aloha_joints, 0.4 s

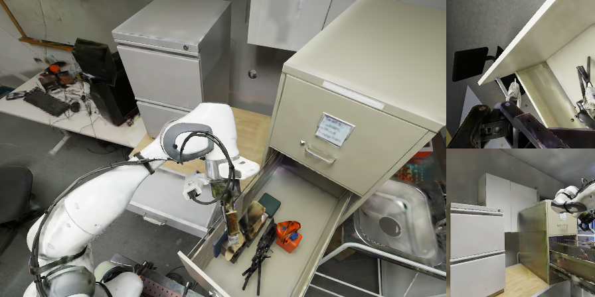R joints -90 -16 58 -82 -30 62 10, 294 -286 497, -54 -39 -75, 63 40 -67, 67. Camera 96 -345 1110, 58 25 -77, 40 -92 0
[-1.578, -0.273, 1.009, -1.437, -0.523, 1.080, 0.173, 0.82]

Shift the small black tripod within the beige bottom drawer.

[-1.577, 0.008, 1.079, -1.222, -0.517, 1.048, -0.067, 0.80]
